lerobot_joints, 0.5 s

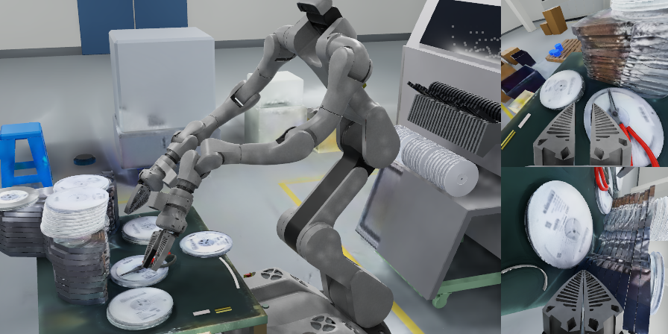R joints -47 -45 -30 -89 -53 0 18, 632 -228 57, 77 26 -58, 52 29 81, 0. L joints 26 -3 18 -70 -32 47 54, 682 196 63, 58 36 -73, 29 -93 -22, 39. Base. Camera 1115 1726 939, -42 -84 -34, -90 44 0
{"right_j1.pos": -46.5, "right_j2.pos": -45.0, "right_j3.pos": -30.0, "right_j4.pos": -89.4, "right_j5.pos": -52.6, "right_j6.pos": -0.5, "right_j7.pos": 17.8, "right_grip.pos": 0, "left_j1.pos": 26.3, "left_j2.pos": -3.5, "left_j3.pos": 18.0, "left_j4.pos": -69.6, "left_j5.pos": -31.6, "left_j6.pos": 46.7, "left_j7.pos": 53.9, "left_grip.pos": 32, "forward.pos": 0.0, "left.pos": 0.0, "turn_left.pos": 0.0}

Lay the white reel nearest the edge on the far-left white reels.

{"right_j1.pos": -46.5, "right_j2.pos": -45.0, "right_j3.pos": -30.0, "right_j4.pos": -89.4, "right_j5.pos": -52.6, "right_j6.pos": -0.5, "right_j7.pos": 17.8, "right_grip.pos": 0, "left_j1.pos": 37.0, "left_j2.pos": 10.4, "left_j3.pos": 32.7, "left_j4.pos": -76.0, "left_j5.pos": -9.2, "left_j6.pos": 43.4, "left_j7.pos": 53.5, "left_grip.pos": 34, "forward.pos": 0.0, "left.pos": 0.1, "turn_left.pos": 0.0}
